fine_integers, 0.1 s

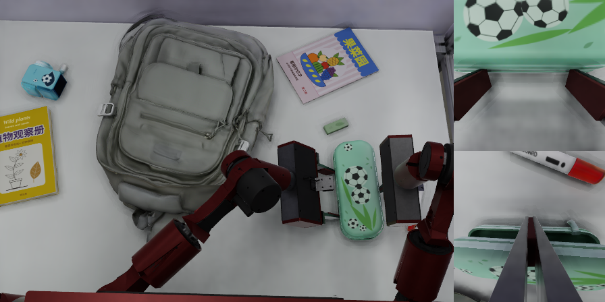R 335 -331 49, 12 -10 -99, -99 -4 -12, 0. L 331 -222 20, 4 -71 -71, -100 -5 0, 92. Camera 73 -7 969, 35 1 -94, 3 -100 0
33481,-33136,4941,-22407,21705,-2438,0,33137,-22179,1975,18059,-17239,7551,9200

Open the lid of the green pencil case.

33477,-32806,5543,-21466,21001,-888,0,33084,-22460,2306,18035,-17184,7587,9168
